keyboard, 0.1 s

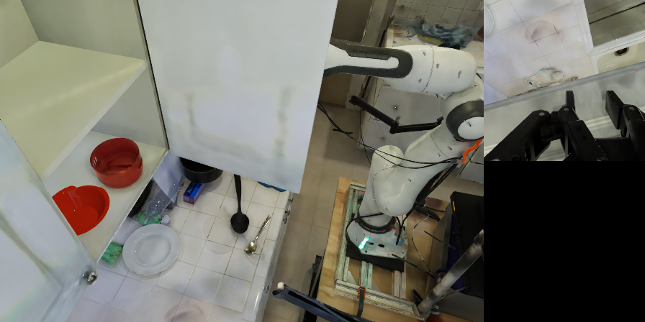R 33 688 648, -23 79 -56, 81 -17 -57, 32. Camera 1214, 0 74 67, 100 0 0

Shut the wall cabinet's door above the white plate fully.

> a2 s6 x1
